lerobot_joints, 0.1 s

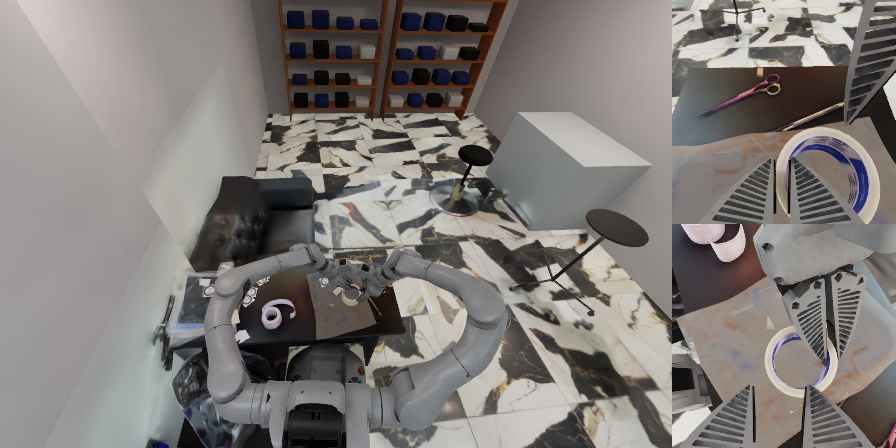R joints 62 -48 -153 -116 83 -35 34, 461 -154 160, 10 34 -94, 95 -31 -1, 47. L joints -5 29 95 -89 -61 43 -35, 539 -119 100, 5 -58 -82, -100 -9 0, 13. Camera -118 -26 1244, 68 -1 -73, 2 -100 3
{"right_j1.pos": 62.2, "right_j2.pos": -47.5, "right_j3.pos": -153.2, "right_j4.pos": -116.3, "right_j5.pos": 82.7, "right_j6.pos": -34.9, "right_j7.pos": 33.7, "right_grip.pos": 39, "left_j1.pos": -5.2, "left_j2.pos": 29.4, "left_j3.pos": 95.3, "left_j4.pos": -88.9, "left_j5.pos": -61.2, "left_j6.pos": 42.8, "left_j7.pos": -35.5, "left_grip.pos": 11}

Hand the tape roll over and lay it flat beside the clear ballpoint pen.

{"right_j1.pos": 58.7, "right_j2.pos": -47.6, "right_j3.pos": -151.0, "right_j4.pos": -117.7, "right_j5.pos": 81.4, "right_j6.pos": -32.7, "right_j7.pos": 31.1, "right_grip.pos": 35, "left_j1.pos": -5.2, "left_j2.pos": 29.4, "left_j3.pos": 95.3, "left_j4.pos": -88.9, "left_j5.pos": -61.2, "left_j6.pos": 42.8, "left_j7.pos": -35.5, "left_grip.pos": 0}
